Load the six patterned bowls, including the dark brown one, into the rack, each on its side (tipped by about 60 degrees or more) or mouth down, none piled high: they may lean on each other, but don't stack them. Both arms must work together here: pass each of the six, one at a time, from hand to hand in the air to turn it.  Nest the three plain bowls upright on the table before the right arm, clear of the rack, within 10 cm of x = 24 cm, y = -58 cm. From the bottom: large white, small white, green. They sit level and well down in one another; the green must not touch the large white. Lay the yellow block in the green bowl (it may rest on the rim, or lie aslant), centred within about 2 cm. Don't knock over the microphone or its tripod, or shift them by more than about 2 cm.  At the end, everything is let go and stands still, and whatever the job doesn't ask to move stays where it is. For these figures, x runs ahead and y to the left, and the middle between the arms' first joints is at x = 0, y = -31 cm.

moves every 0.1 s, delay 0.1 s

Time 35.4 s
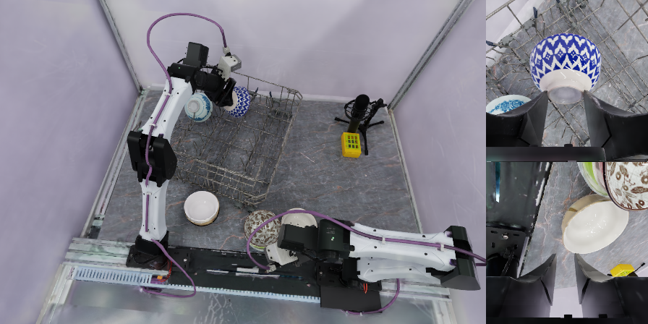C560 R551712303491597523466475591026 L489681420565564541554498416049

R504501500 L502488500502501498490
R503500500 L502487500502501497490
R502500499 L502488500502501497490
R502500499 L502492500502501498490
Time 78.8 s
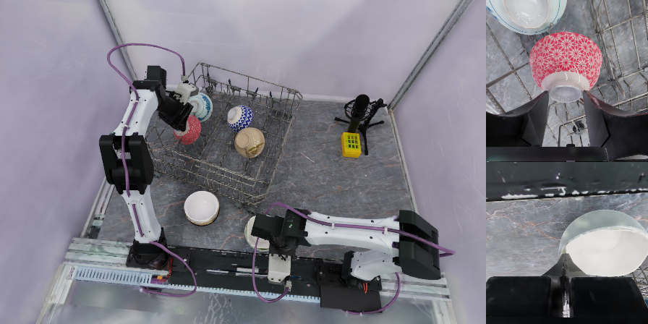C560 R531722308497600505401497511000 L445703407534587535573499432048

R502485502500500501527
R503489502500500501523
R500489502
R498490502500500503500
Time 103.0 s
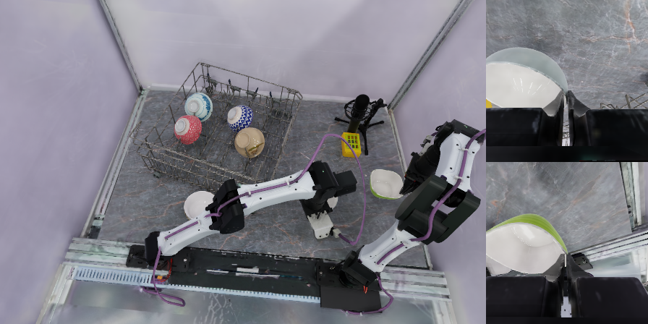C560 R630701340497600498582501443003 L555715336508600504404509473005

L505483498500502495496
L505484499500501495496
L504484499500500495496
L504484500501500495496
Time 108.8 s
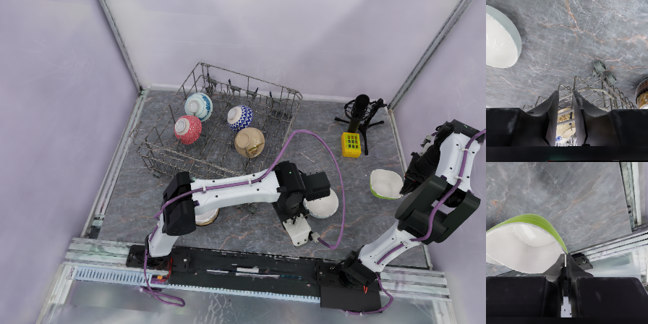C560 R630701340497600498582501443003 L530699326513599505410514459020

L432491485502472497500
L429494488501471498500
L427496492501471499500
L424499495501470500500
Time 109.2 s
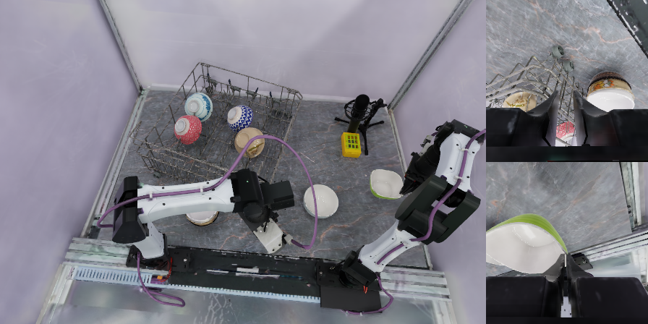C560 R630701340497600498582501443003 L506694319515598510423517439020

L421501498500470502500
L418502500500470504500
L422507502500471504500
L427512501499474505500
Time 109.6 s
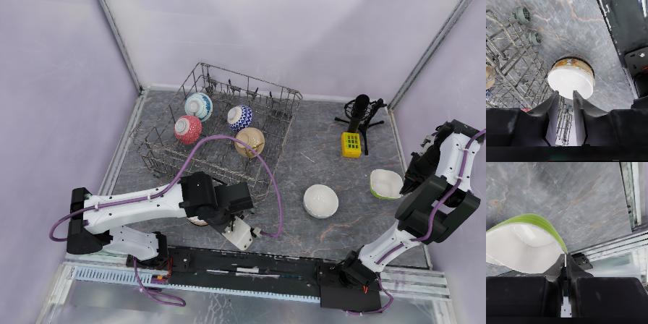C560 R630701340497600498582501443003 L478693317515598514445520419020

L447519501499481506500
L467523502499486506500
L486519503499493506500
L497513504500495505500
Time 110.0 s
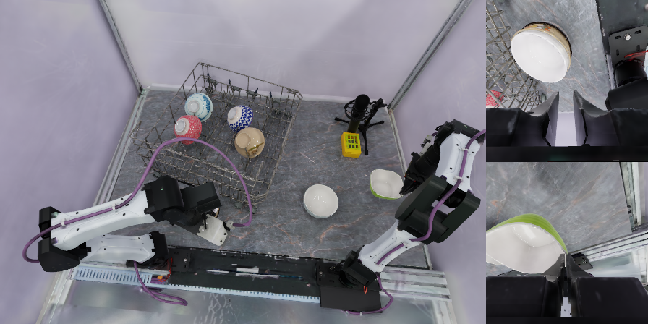C560 R630701340497600498582501443003 L462698315510598514457517411020

L504505506501497502500
L506504506501497502500
L505504505501498502500
L505504505501498503500
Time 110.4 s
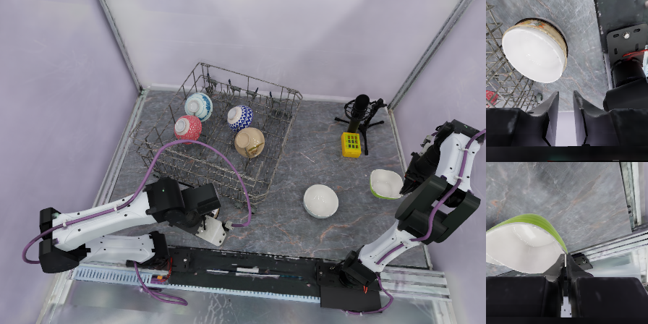C560 R630701340497600498582501443003 L462698316510598514458517411020

L504503505501498502500
L503502503
L501500502
hold
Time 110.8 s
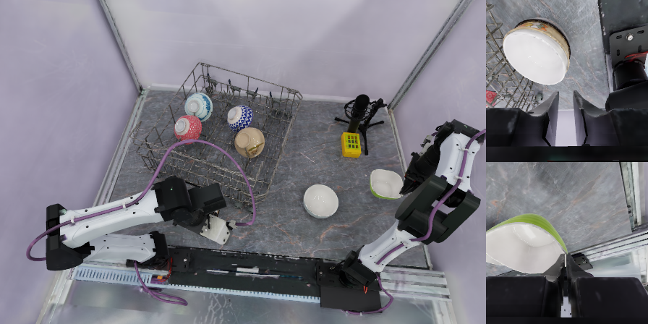C560 R630701340497600498582501443003 L464700317507599515459516410020

hold
hold
hold
hold
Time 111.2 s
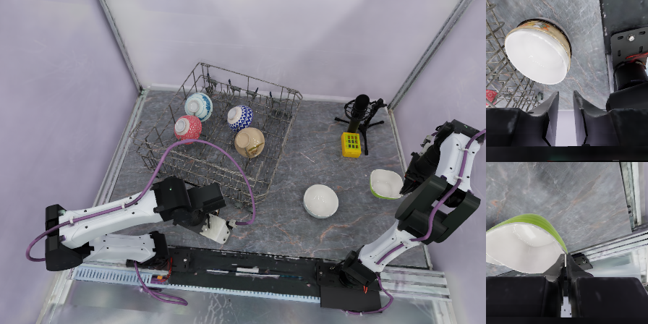C560 R630701340497600498582501443003 L464699317508599515460517410020

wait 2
L501510501497500502500
L504520502496501502500
L505527503495501502500
L508529502496503501500
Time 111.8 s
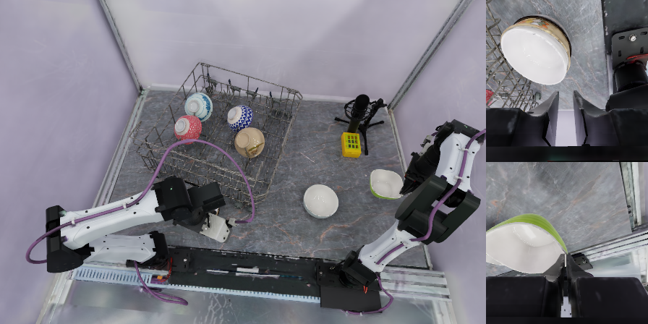C560 R630701340497600498582501443003 L462702318505599515462516409020

L511526502497504499500
L511524501498504497500
L510515501499504496500
L509508500499504497500
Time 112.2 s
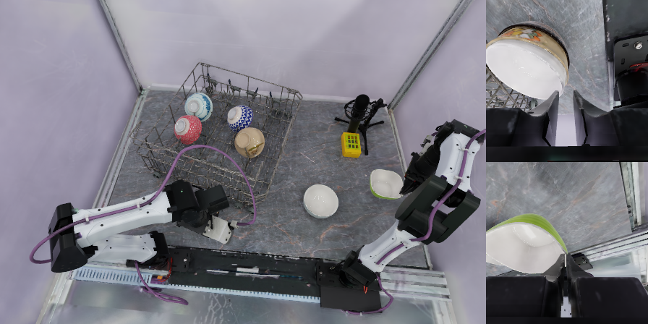C560 R630701340497600498582501443003 L463710318502599513462513408020

L509502500499504497500
L507501499498503498500
L505501498498503498500
L505501498498503499500
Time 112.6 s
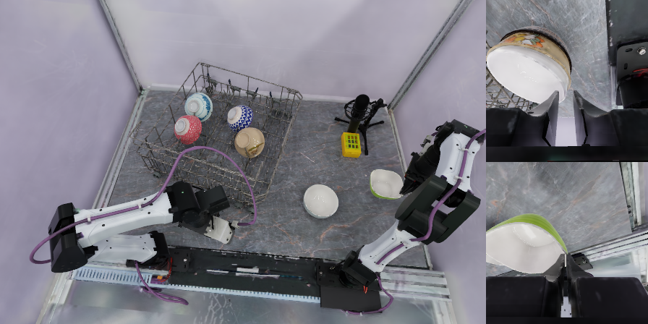C560 R630701340497600498582501443003 L464711319504599513461514409020

L504501498498503499500
L503501498
L502500499
hold
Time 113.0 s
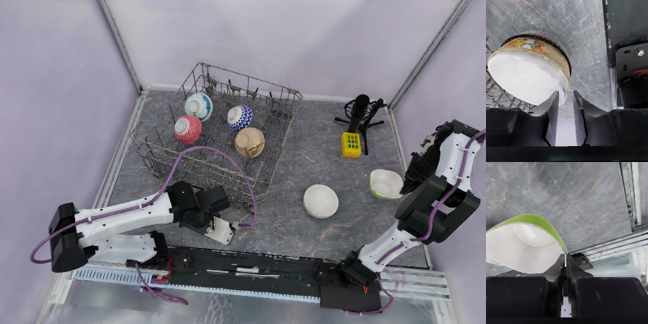C560 R630701340497600498582501443003 L465712319505599512460513409020

hold
hold
L500499500500500500480
L500499500500500500480
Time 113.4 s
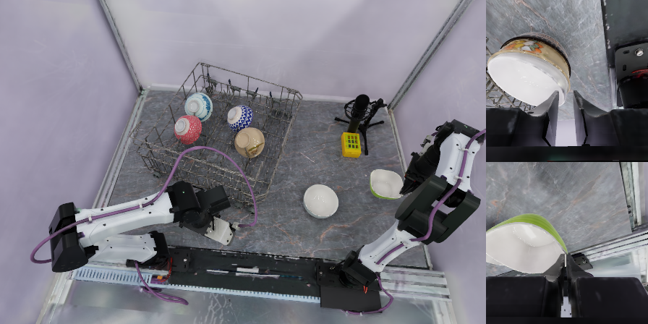C560 R630701340497600498582501443003 L465712318505599511459512410012

L500499500500500500488
hold
hold
hold
